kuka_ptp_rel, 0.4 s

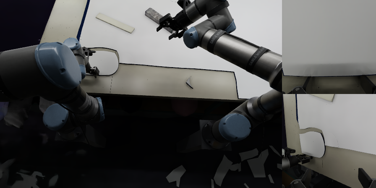R joints -54 -92 -112 -42 120 42, 452 -69 271, 0 62 -79, 0 -79 -62, 88. L joints -72 -87 -149 -34 90 18, 323 365 3, 0 0 -100, -1 -100 0, 87. Camera -178 25 955, 39 0 -92, 5 -100 2

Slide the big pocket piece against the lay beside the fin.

L: PTP_REL {A1 -0.01, A2 -0.13, A3 0.09, A4 0.00, A5 0.00, A6 0.19}
L: GRIP(87.5)
